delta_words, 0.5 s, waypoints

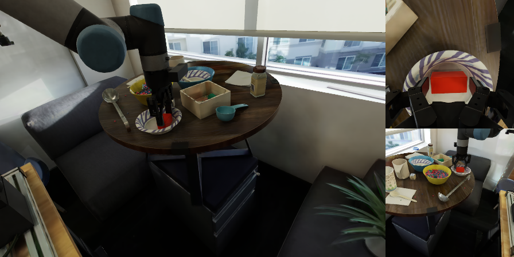R -127 322 509, -4 100 -8, -24 -9 -97, 66. Camera 361, -7 60 80, 99 11 0

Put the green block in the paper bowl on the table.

R right 14 up 81 away 10 tipaway 1 cw 4 tipright 2 close 32
